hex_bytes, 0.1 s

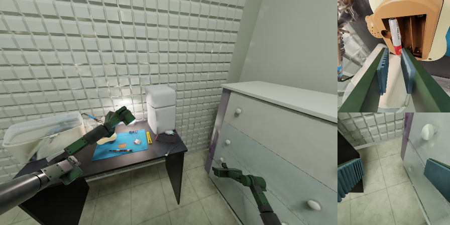R 390 764 549, -3 69 73, 100 4 0, 86. L -457 469 615, -69 70 19, 21 44 -87, 17. Base. Camera 539, 0 46 89, 100 0 0

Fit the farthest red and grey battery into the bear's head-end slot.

8008008008008008000067D27E87E78188377E2CDB800800800
